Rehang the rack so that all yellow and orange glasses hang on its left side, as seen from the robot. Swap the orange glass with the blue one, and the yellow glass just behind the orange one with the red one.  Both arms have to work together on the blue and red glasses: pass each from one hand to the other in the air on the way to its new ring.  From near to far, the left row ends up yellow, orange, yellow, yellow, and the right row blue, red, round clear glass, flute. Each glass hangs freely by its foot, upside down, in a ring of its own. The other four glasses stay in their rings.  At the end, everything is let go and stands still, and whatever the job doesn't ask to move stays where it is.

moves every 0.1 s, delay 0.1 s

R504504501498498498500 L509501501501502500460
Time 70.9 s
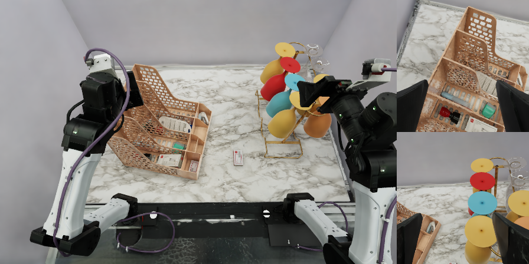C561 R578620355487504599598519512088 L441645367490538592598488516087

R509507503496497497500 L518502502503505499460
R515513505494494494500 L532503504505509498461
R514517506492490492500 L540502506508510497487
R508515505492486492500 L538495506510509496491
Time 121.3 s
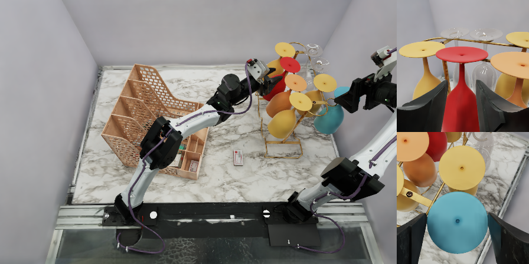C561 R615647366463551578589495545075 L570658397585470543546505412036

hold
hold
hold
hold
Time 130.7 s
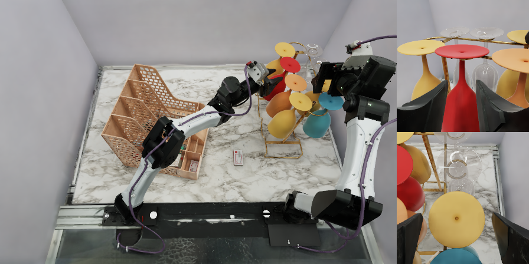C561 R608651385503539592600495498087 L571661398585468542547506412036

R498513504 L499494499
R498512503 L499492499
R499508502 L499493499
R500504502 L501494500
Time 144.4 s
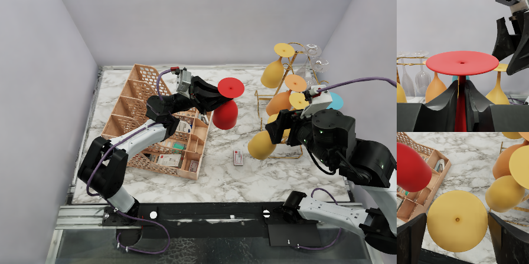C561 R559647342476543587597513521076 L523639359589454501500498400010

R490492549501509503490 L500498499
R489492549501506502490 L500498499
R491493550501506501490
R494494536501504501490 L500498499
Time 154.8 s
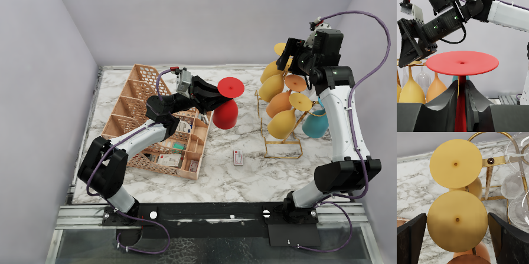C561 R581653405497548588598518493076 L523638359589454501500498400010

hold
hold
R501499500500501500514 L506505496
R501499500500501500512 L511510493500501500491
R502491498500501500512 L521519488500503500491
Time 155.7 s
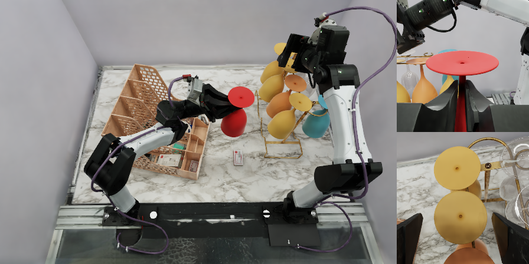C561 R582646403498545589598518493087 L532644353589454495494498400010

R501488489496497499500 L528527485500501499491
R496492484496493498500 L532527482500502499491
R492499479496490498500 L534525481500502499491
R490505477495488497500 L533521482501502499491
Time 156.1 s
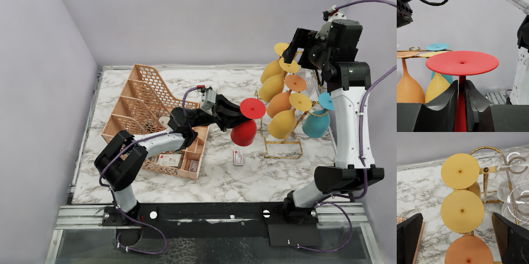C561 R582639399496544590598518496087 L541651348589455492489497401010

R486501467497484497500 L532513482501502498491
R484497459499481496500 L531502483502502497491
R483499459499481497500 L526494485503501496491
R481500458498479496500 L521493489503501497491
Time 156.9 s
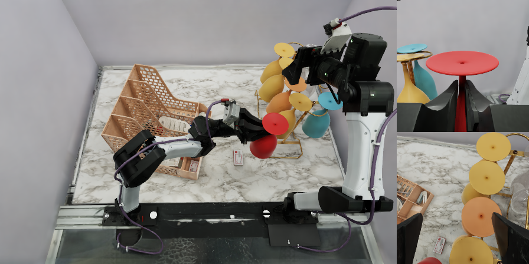C561 R574632378471541587596511527087 L557655338587454485483499402010

R481510462496479496500 L504503501
R480510460496478496500 L503502501
R479511458496477496500 L503502501
R481512461496479497500 L503502501
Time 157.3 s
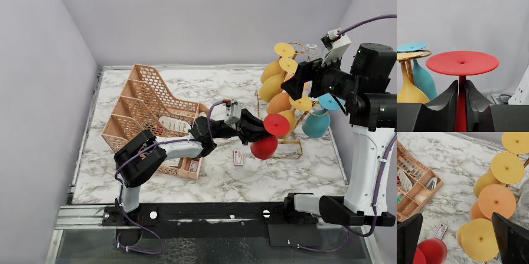C561 R570631366458541581590506544087 L557656338588454486483499401010

R481511459496478497500 L502502500
R481510458497478497500 L502501499
R481511461496478497500
R482509464496480497500
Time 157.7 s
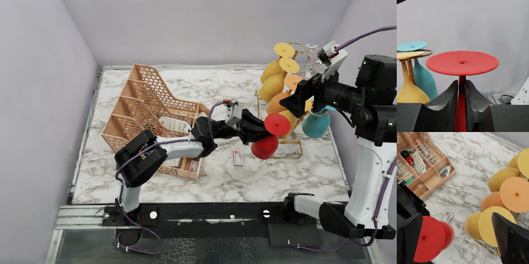C561 R565632354445542573580501560087 L558656338588454486484499401010

R484507469496483498500
R486505473497485499500
R488504476497487499500
R489503480497488500500
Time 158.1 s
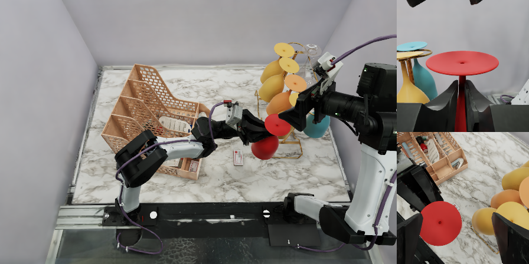C561 R562633345437544565571499570087 L558656338588454486484499401010

R491503484496490500500
R491503487496491501500
R491504487496492501500
R492503488496492501500
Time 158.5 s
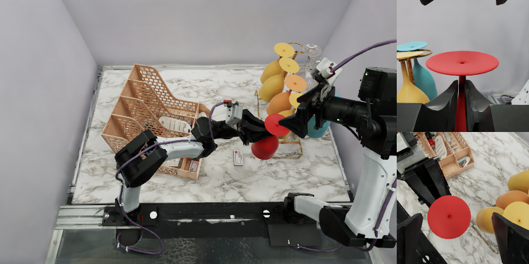C561 R560632341434544561567497575087 L558656338588454486484499401010

R491503487496492501500
R492503489496493501500
R493503492496494501500
R493503494496495501500
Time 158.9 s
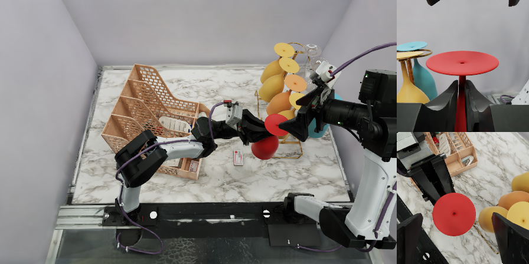C561 R560633339432544559564496577087 L558656338588454486484499401010

R493502495496495501500
R494502496496496502500
R495502497496496502500
R495502498496497502500
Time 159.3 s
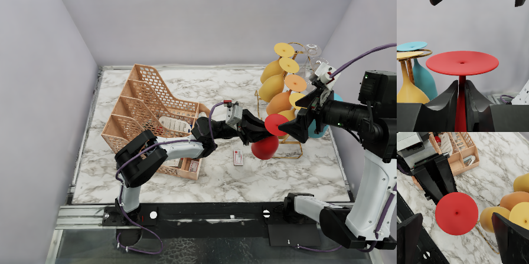C561 R559633338431544557563496578087 L558656338588454486484499401010

R496502499497498501500
R498501499
hold
R500501502
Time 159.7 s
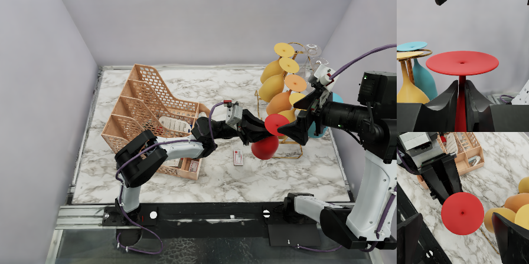C561 R558633336429545555561498580087 L558656338588454486484499401010

hold
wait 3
R501507502
R502514504
R501524507499500500500
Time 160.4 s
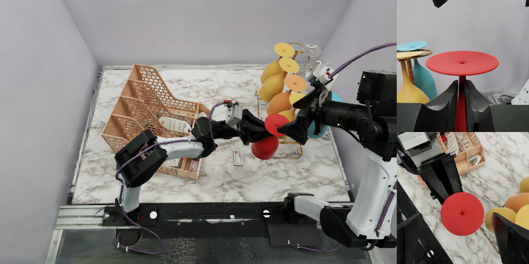C561 R558634337429545554560499580087 L558656338588454486484499401010

R500525508
R499519508
R498514509503500501500
R498511509504500501500
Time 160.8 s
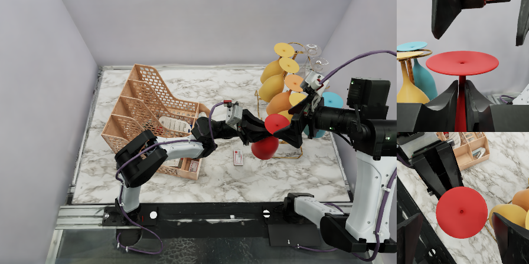C561 R558642338429547552560502580087 L558656338588454486484499401010

R497511508
R496510507
R497506506
R498506506
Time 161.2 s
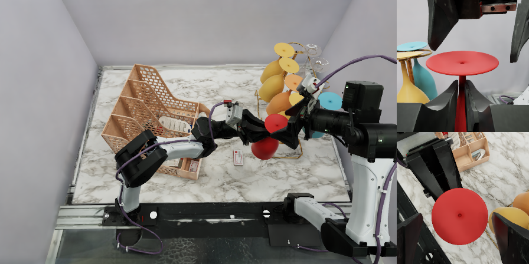C561 R557645339428546552559502580087 L558656338588454486484499401010

R499508507
R499511507
R500511507500503499500
R502507507501503498500
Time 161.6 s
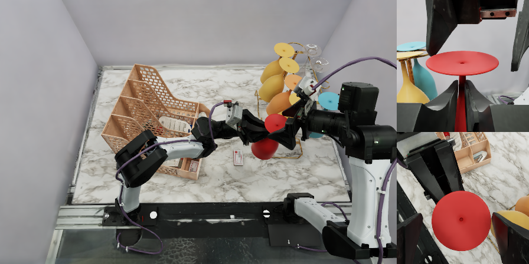C561 R555647339427545552558502581087 L558656338588454486484499401010

R503505506501503498500
R503504505501503499500
R503504505501503499500
R503504504
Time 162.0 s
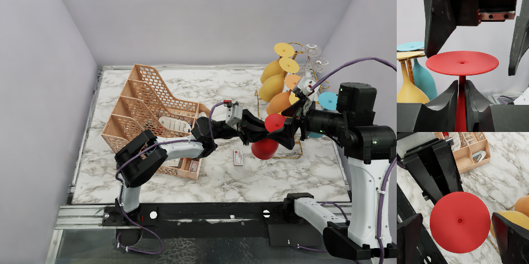C561 R555647340428545552559501581087 L558656338588454486484499401010

R503504504
R502504504
R502503503
R501501502
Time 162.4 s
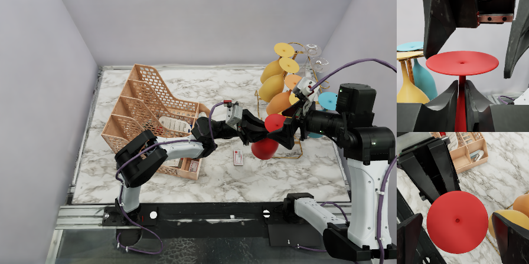C561 R556648340429545554561501580087 L558656338588454486484499401010

hold
hold
hold
hold
R500500499500499500460
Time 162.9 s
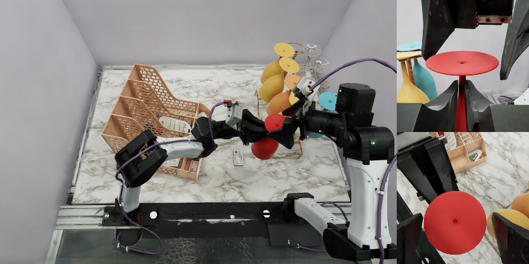C561 R556649341429545554561500579087 L558656338588454486484499401010

R500500499500499500460
R500500500500500500460
R500500500500500499460
R500500500500500499460
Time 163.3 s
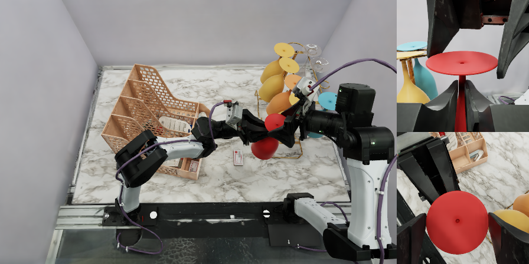C561 R556649341429545554561501579076 L558656339588454487484498401010

R500500500500500499460
hold
hold
hold
hold
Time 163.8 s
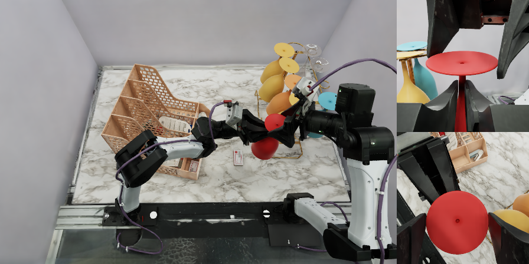C561 R556649341429546554561501579076 L558656339588454487484498401010

hold
L499500500500501500520
L499500500500501500520
L500500500500501499518
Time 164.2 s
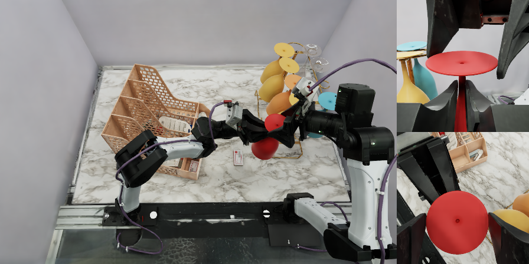C561 R556649341430546554561500579076 L558656338588454486484499401019

R500498499
R499497499
R499498499 L501503502
R499498499 L502504502
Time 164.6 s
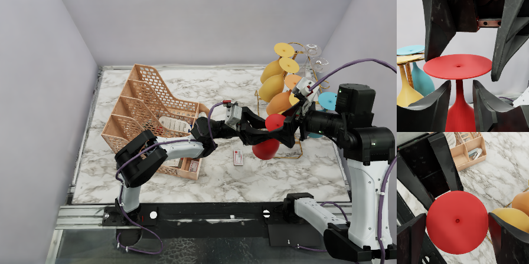C561 R556649340430546555561500579076 L558655338587453485483500401028

L493505504
L485505505
R498499499500502501490 L472505506499498502500
R498499497500505501490 L461505507499497502500
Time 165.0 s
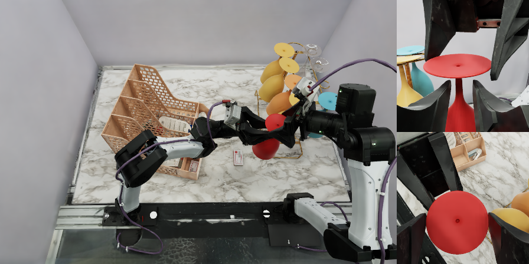C561 R556648340430546555561500579076 L557656338587453485482499402028

R497498495500512501490 L457498506500493503500
R497498495500519500490 L459486502502491501500
R507500498500526500490 L460484500502486502500
R518501504500533501490 L462490503501481505500
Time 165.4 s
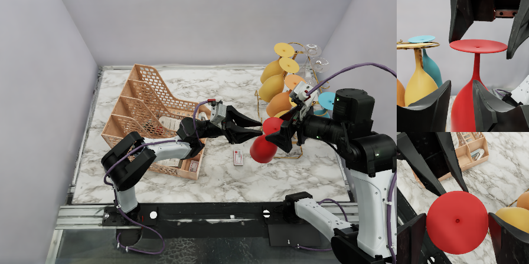C561 R553647335432546557563499577076 L545656340589455490488498401028

R537503514500538501490 L465499510499477508500
R547504517500540501490 L467504516498475509500
R554505518500537501490 L476510518498478509500
R557505515500533500490 L483516519497482509500
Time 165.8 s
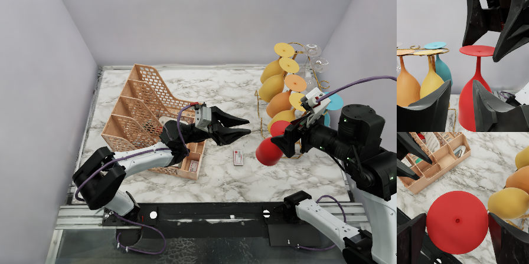C561 R561646334449544574582498558076 L535649338590456503503500400028

R548507510499525500490 L490520517496487508500
R540509504498517500490 L493521514496490507500
R534507500499511500490 L494518511497493506500
R530506499500509500490 L494512508499494504500
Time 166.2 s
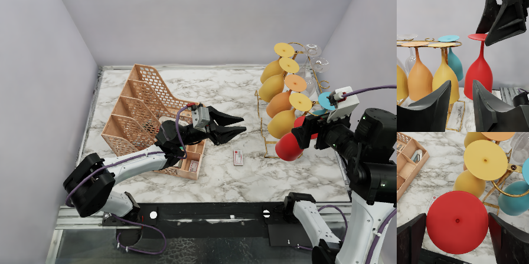C561 R579647338478544587597499524076 L533651341591461512513498401028

R530504500501508500490 L494508506500495503500
R528502502502505500490 L493507505500495502500
R527501503502505500490 L493506504500496502500
R532501503502508500490 L494505504500497501500
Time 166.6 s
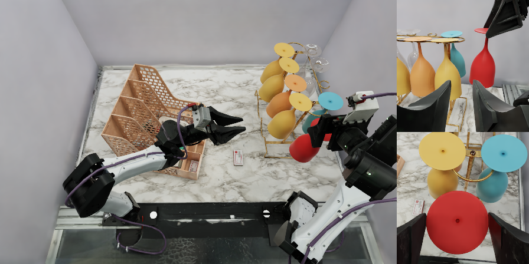C561 R592648337496543590600499504076 L532652342592463515515498401028

R532501503501508500490 L497504503
R531500503502509500490 L499503502
R537501503501512500490 L500503500
R541500504502513500490
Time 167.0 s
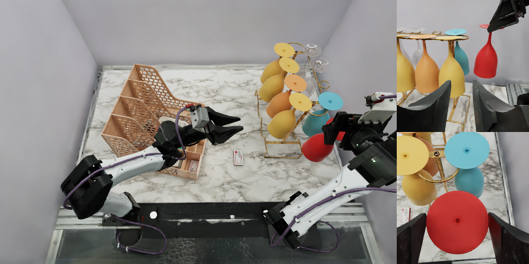C561 R603648337508543590600499492076 L531653343592463517518498402028

R541500504502513499490
R547502504502516500490
R550504504502518501490
R549506503501518502490
